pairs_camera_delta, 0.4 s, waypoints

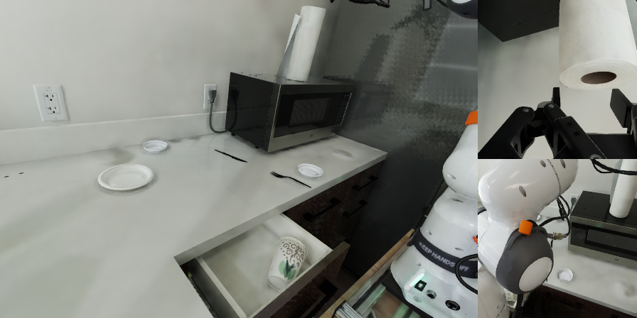R 345 -639 915, -30 27 91, -95 1 -31, 56. Camera 396, 11 -90 -42

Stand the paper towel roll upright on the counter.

position x=-6 y=-21 z=+25 rotation rx=+0.3 ry=-0.3 rz=-1.0 grip=-1
